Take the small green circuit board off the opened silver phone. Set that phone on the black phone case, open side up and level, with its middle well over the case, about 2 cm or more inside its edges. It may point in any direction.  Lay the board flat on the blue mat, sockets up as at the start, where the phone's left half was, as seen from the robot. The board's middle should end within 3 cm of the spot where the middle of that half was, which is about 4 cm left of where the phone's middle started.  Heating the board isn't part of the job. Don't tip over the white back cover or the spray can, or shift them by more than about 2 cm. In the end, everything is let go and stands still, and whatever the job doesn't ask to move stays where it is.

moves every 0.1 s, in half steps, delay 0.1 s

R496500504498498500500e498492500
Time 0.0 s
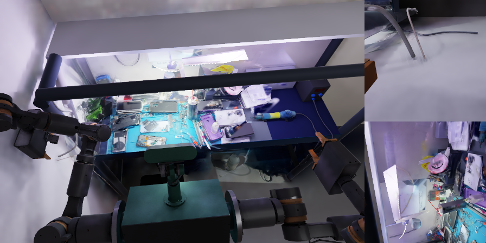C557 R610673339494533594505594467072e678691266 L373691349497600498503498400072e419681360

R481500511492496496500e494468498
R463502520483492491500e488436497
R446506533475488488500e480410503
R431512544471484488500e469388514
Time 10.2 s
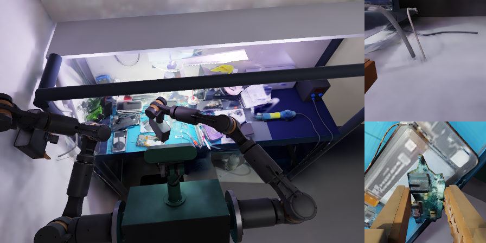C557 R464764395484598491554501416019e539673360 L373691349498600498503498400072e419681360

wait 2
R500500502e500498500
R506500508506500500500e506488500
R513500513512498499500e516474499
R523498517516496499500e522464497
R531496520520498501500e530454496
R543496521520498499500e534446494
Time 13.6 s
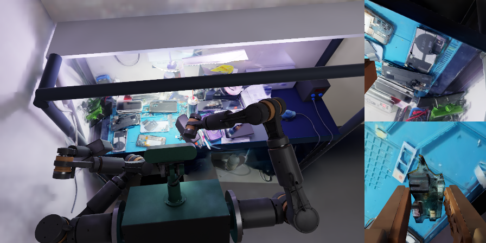C557 R497764396480596521552529419019e560643351 L411733361510591541407523472072e455721340

L514510495502508500500e511510485
L502504498
hold
hold
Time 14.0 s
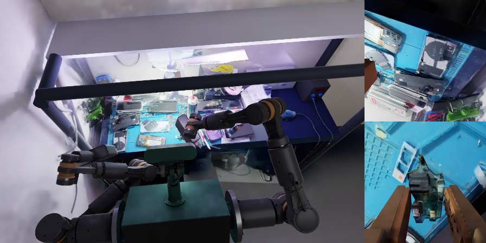C557 R497764396480596521552529419019e560643351 L413734360512590542406523475072e458724336

hold
L500498506500504504500e498502502
L497496522501518512500e494508506
L495496544501536522500e485514511
L496500564496552528500e477520517
L499508578494566534500e471526520
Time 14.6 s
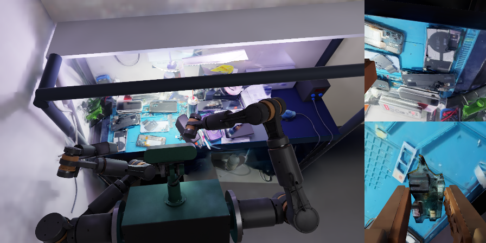C557 R497764396480596521552529419019e560643351 L413733369509592539400509502072e455727338

L507520587494578534500e465534520
L518538591490588531500e461538522
L527556588488594527500e457542519
L533572578487596519500e455544517
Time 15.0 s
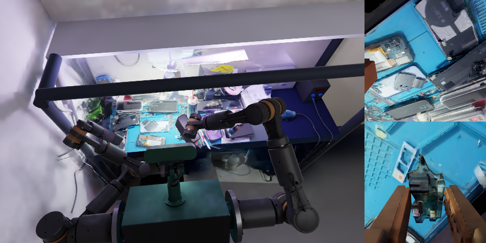C557 R497764396480596521552529419019e560643351 L417740389509596528425487565072e447734343

L540586565483594511500e455544513
L543594549484590503500e455542509
L542594533486582497500e458542505
L539588516487570491500e462538504
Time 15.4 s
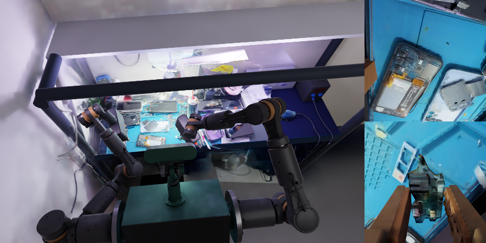C557 R497764396480596521552529419019e560643351 L427759401518598509486494599072e438743345

L532574504489556489500e468530502
L522554499493540492500e478522501
L512532497494522494500e486512499
L502512498498508498500e494504500
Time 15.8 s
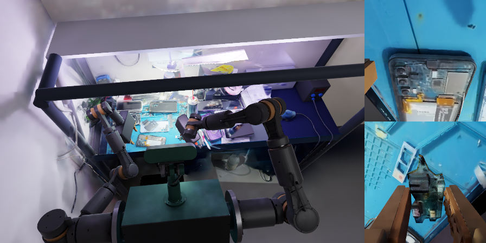C557 R497764396480596521552529419019e560643351 L433771401525597495518500598072e433748345

hold
hold
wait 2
L498502504e498500502
L493506512e494498506
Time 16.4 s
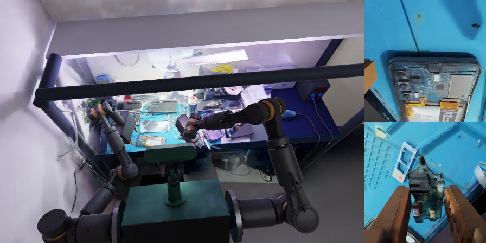C557 R497764396480596521552529419019e560643351 L432772402525597495519500598072e432748346

L493506512e492498506
L498504504e496498504
hold
hold
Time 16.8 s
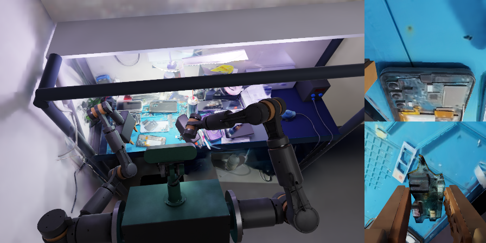C557 R497764396480596521552529419019e560643351 L431773403525597495519500598072e431749346

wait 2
L500500502
L498502502
hold
L500502500498502498500
L500504500
L500504500
hold
L500502500
L500504500
L500506500
L500506500
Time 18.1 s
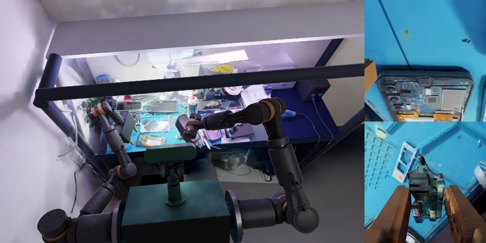C557 R497764396480596521552529419019e560643351 L431774403526596494520500598072e431749346

L500506500
L500506500
L500504500
L500504500
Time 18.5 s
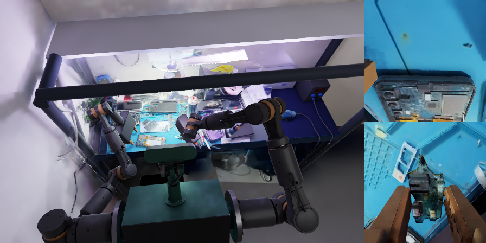C557 R497764396480596521552529419019e560643351 L431775403526596494520500598072e431749346

L500506500
L502506500
L500506500
L500506500
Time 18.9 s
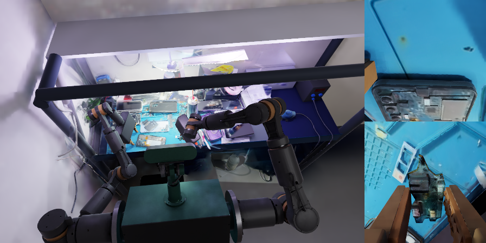C557 R497764396480596521552529419019e560643351 L431776403526596494520500598072e431750346

L500506500
L500504500
L500500500
hold
L500500500
L498498500
L498496500
hold
L502500500
L506500498502498502500
L510500499
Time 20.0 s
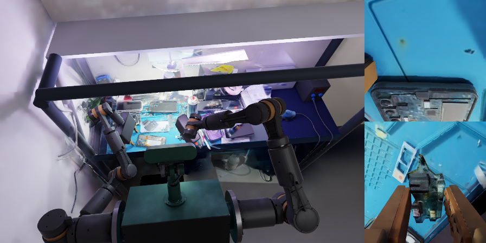C557 R497764396480596521552529419019e560643351 L431776404526597495519500598072e431750345

L510500499
L508500498
L506500496
L504500494500496500500
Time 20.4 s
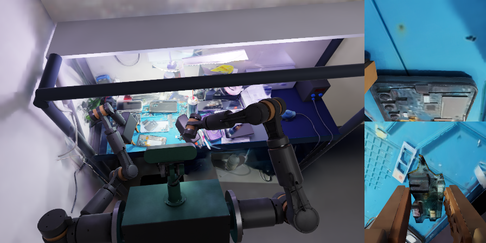C557 R497764397480596521552529419019e560643351 L433776403526597496519500598072e432750345

L504502494
L504502496500496500500
L504500496
L504500496500498500500
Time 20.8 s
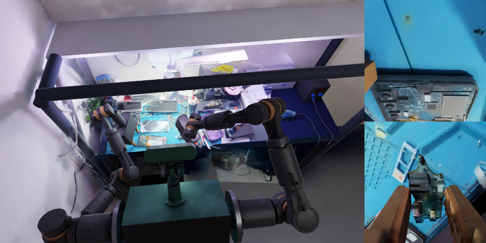C557 R497764397480596521552529419019e560643351 L434776402526597497516499599072e434750344

L502502496
L502502496500498500500
L504500498
L504500498500498500500
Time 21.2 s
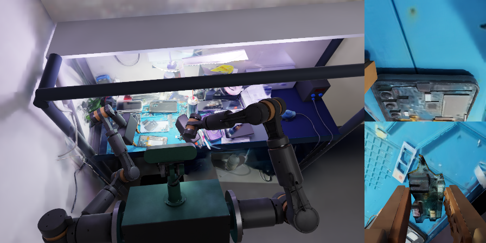C557 R497764397480596521552529419019e560643351 L435776402526597497515499599072e434751343

L504502498
L504502498
L504500498
L504500500
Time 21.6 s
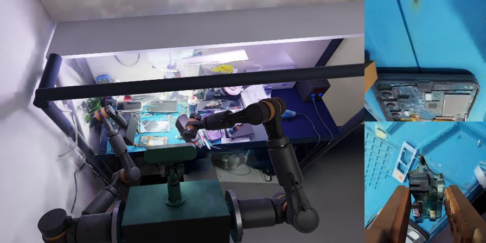C557 R497764397480596521552529419019e560643351 L435776401526597497514499599072e435751342

L504502500
L504502498
L506500498
hold
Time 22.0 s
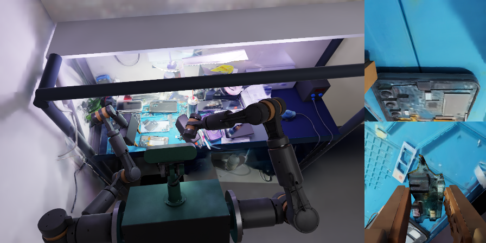C557 R497764397480596521552529419019e560643351 L437775401526597497514499599072e436751342

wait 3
L496502498498498500500
L492500496
L496500492
L499500490
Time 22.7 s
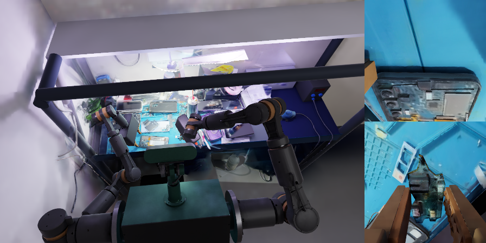C557 R497764397480596521552529419019e560643351 L436776400526597497513500599072e436751342

L502502494
L506502498
L508500498
L508500498
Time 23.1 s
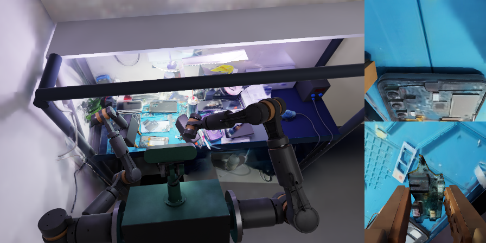C557 R497764397480596521552529419019e560643351 L437776399526597496513500599072e437751341

L508500498
L508500498
L504500500
L504500500
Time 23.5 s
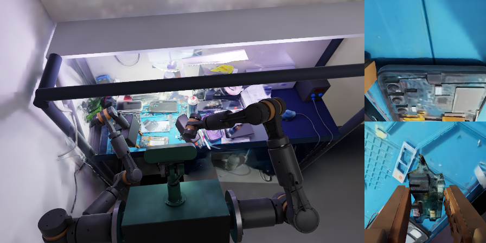C557 R497764397480596521552529419019e560643351 L438776399526597496513500599072e437751340

L506500500
L506500498
L504500498
L504500500
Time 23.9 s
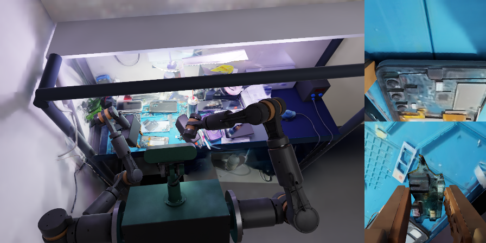C557 R497764397480596521552529419019e560643351 L439776399526597496513500599072e438751340

L504500500
L504500500
L504500498
L506500498
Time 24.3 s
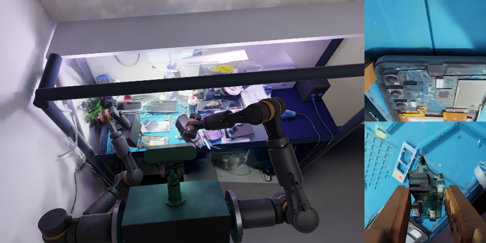C557 R497764397480596521552529419019e560643351 L440776398526597496513500599072e439751340

L506500500
L504500500
L504500500
hold
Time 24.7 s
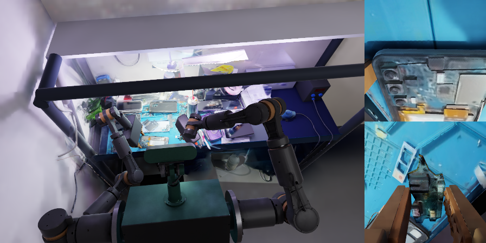C557 R497764397480596521552529419019e560643351 L441776398526596496513500599072e439751339

hold
hold
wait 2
L500500500500500500460
L500500498500500500460
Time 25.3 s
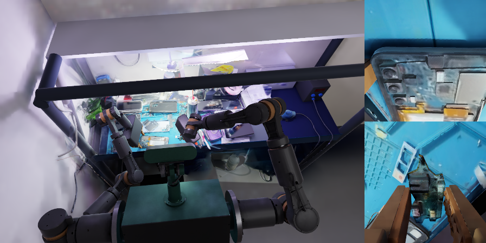C557 R497764397480596521552529419019e560643351 L442776398526597496513500599071e439751339

L502500500500500500460
L500500500500500500460
L500500500500500500460
L500476500
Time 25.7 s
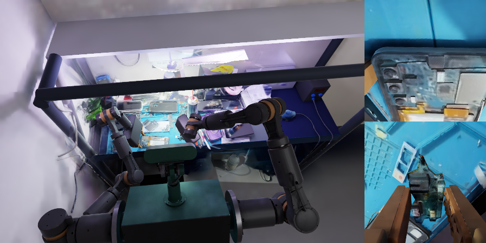C557 R497764397480596521552529419019e560643351 L442776398526597496513500599071e439749340

L500452498
L501426524
L501408548
L500442532
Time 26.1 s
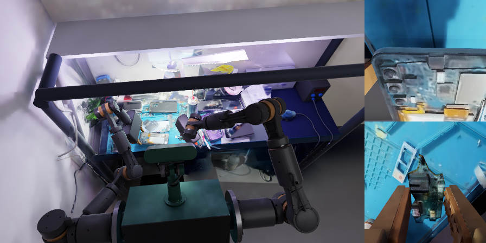C557 R497764397480596521552529419019e560643351 L442762403526597496513501599071e438744344

L500482508
hold
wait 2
L500502504500498500490e498498502
L501504518500494502490e496494506
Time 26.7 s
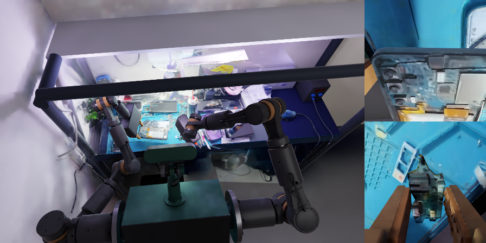C557 R497764397480596521552529419019e560643351 L442759404526597496513500599071e437739348

L502508534500488504490e489490511
L503510548500482506490e485486515
L504510560502478506490e483482519
L508512567502474506490e479478521
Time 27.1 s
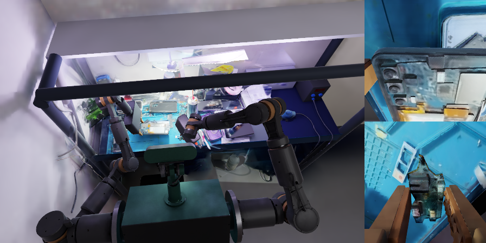C557 R497764397480596521552529419019e560643351 L443762414522598500499500600071e434736351

L512514569502470504490e477476523
L516514571502468502490e477472523
L518514567502468500490e475470522
L520514561502468498490e475472520
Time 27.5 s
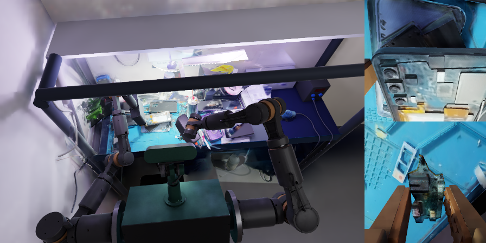C557 R497764397480596521552529419019e560643351 L447766429520598506474499597071e429731356

L521514555502468496490e475472518
L521512547500472494490e477472517
L520510537500476494490e479472515
L518508529500478496490e483478511
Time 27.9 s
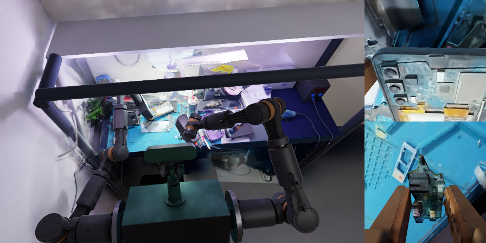C557 R497764397480596521552529419019e560643351 L451769439521597511455500589071e425726359

L513506521498484496490e485482509
L507502510498492498490e492488506
L502500504e498498502
hold
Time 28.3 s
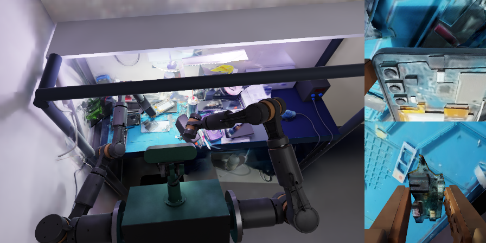C557 R497764397480596521552529419019e560643351 L453770443522597513446501584071e422723361

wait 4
L500502500
L500502500502500498490
L500502500
L502504500
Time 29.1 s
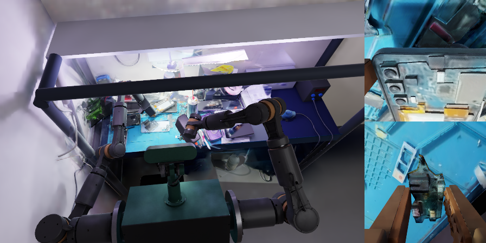C557 R497764397480596521552529419019e560643351 L453770443522596514445501584071e422723361

L502506500
hold
L500502500
L500504500
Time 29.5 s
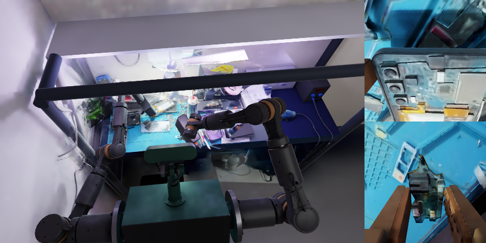C557 R497764397480596521552529419019e560643351 L453771443522597513446501584071e422724360

L498504500
L500504500
L500504500
hold
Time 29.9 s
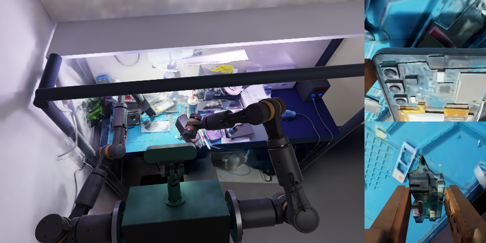C557 R497764397480596521552529419019e560643351 L453771443522596514445501584071e422724360

L500502500
L500500500
hold
hold
hold
L500500500500500500514
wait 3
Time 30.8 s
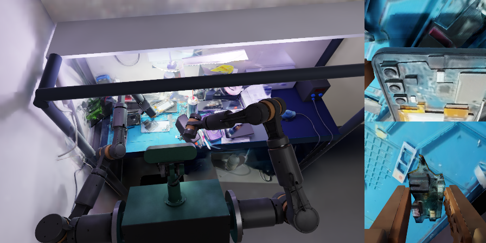C557 R497764397480596521552529419019e560643351 L453771443522596514445501584075e422724360

hold
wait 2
L496486498
L492474496
L481444479
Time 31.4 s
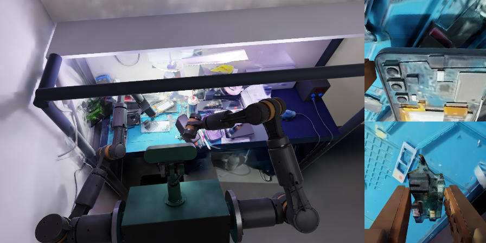C557 R497764397480596521552529419019e560643351 L452770443523596514445501584073e423724360

L468420462
L481452479
L496490498
hold
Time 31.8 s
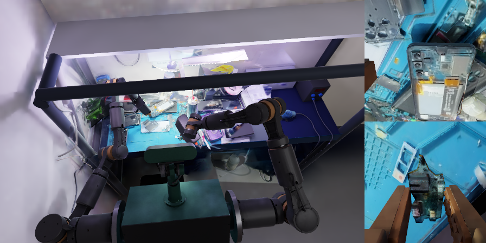C557 R497764397480596521552529419019e560643351 L448758438523596514445501584073e425724359

hold
L472482496e492498504
L423446483e477496511
L415440479e475498511
L458470491e488498505
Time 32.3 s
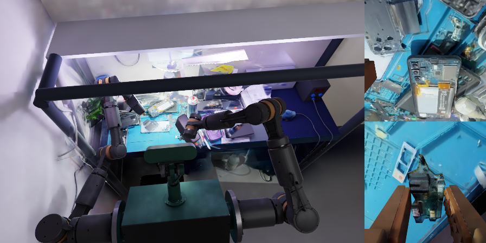C557 R497764397480596521552529419019e560643351 L439752435523596514446501584073e423724360

L494494500
L500500500
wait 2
R494502502e496504502
R477504511500502500500e485514509
